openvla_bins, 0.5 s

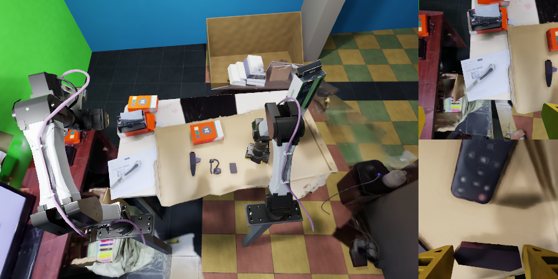R 228 98 1168, 2 52 85, 96 24 -17, 52. L -392 -55 763, -5 3 100, 99 -9 5, 93. Camera 1136, -2 -50 -86

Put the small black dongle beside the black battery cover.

119 133 126 129 165 188 129 128 128 128 128 128 128 255
